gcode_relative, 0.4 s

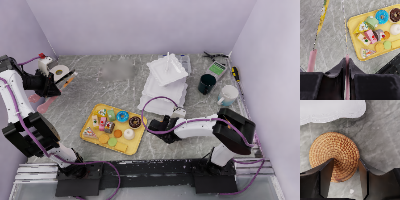R 191 -123 23, 64 -22 -74, -39 -92 -5, 50. L 279 376 257, 47 -52 -72, -60 -78 17, 5. Camera -192 7 941, 52 -3 -85, -3 -100 2

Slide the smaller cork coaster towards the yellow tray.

T1 G91 G1 X7.7 Y17.5 Z-0.9 A-1.0 B-1.9 C-2.7 S50.1
T2 G91 G1 X0.0 Y0.0 Z0.0 A0.0 B0.0 C0.0 S0.0
